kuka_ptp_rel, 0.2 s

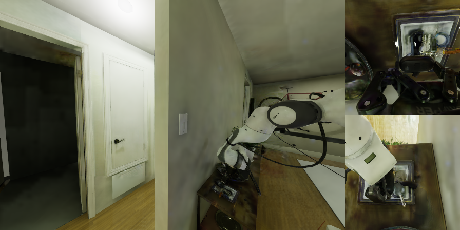R joints -23 52 -7 -104 48 166 -65, 561 -350 70, 27 -3 -96, 14 99 0, 74. Camera 364 477 643, 69 -72 -6, -73 -69 1

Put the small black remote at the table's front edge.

PTP_REL {A1 -3.15, A2 -0.66, A3 1.33, A4 -1.68, A5 1.27, A6 1.19, A7 -2.72}
GRIP(33.5)
